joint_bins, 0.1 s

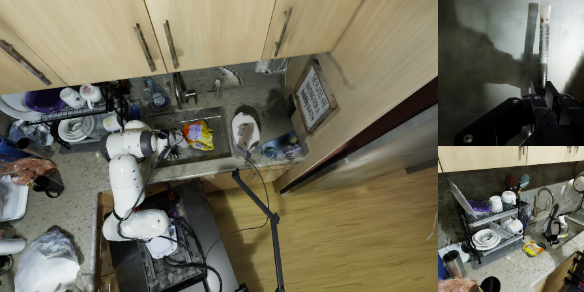R joints -18 50 -3 -125 30 176 -145, 435 -216 24, 0 0 -100, -100 -8 0, 10. Camera -156 -297 1464, 34 -15 -93, -40 -92 0

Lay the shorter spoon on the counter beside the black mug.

138 115 119 123 126 119 133 0
